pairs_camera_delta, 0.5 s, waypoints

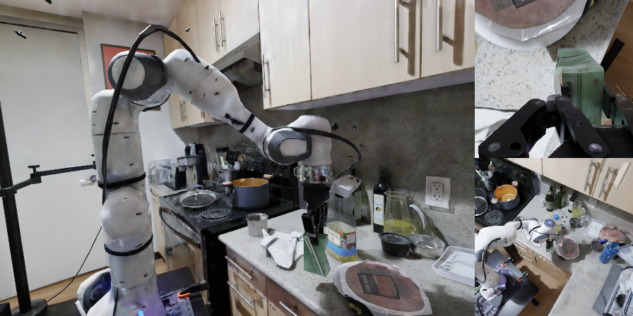R 228 229 657, 8 99 12, -63 14 -76, 36. Camera 465, -7 -99 -10

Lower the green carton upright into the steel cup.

position x=-22 y=-56 z=+49 rotation rx=-1.1 ry=-1.8 rz=+0.6 grip=-1
